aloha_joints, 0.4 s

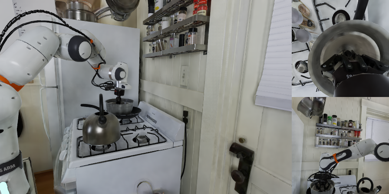R joints 17 42 13 -79 -3 116 58, 631 343 80, -11 7 -99, 50 87 1, 32. Camera 67 -654 390, 63 75 -18, 77 -64 2
[0.301, 0.730, 0.219, -1.371, -0.047, 2.029, 1.009, 0.36]

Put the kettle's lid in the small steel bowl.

[0.304, 0.731, 0.216, -1.368, -0.049, 2.021, 1.011, 0.00]
